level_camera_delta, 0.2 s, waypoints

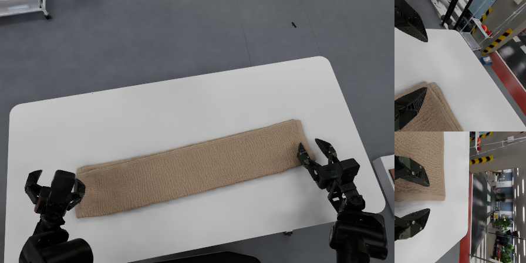R 371 969 335, -22 37 90, 97 0 24, 51. L -422 922 222, -27 63 73, 85 50 -13, 95. Camera 999, 0 93 36, 100 0 0

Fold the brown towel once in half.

R500507499500500500499
